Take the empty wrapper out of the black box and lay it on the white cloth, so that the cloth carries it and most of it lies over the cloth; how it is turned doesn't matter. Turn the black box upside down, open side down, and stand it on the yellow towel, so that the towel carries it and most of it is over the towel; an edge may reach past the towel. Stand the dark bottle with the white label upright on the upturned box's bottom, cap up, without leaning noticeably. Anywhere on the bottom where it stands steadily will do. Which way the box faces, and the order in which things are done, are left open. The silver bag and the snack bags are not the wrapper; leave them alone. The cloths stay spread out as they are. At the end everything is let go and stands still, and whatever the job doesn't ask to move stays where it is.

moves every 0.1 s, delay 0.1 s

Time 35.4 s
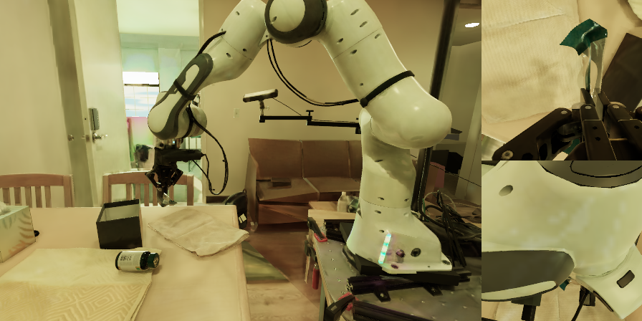C513 R435583453488599503424492436008e528454404

R531563523500511502491
R515553519500506502491
R505544514500502503491
R498526509
R495511505500500503491
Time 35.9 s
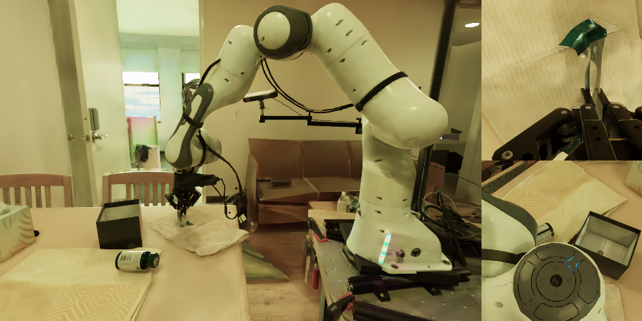C513 R447604460489599504416493446008e524461409

R495500503
R496497502
R498498501
hold
hold
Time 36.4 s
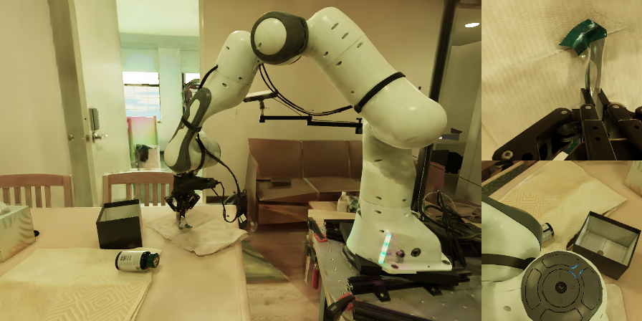C513 R445606461488599504416492446008e523463410

hold
hold
hold
R502500500
R502500499
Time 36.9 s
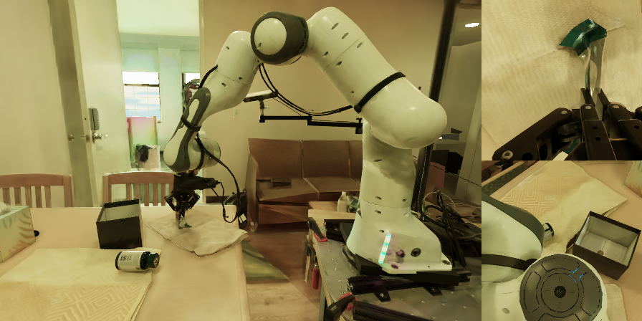C513 R445606461487599504417491446008e523463410

R503500499
R502500499500500500523
R502500499500500500523
R501499499500500500523
R501499499500500500514
hold
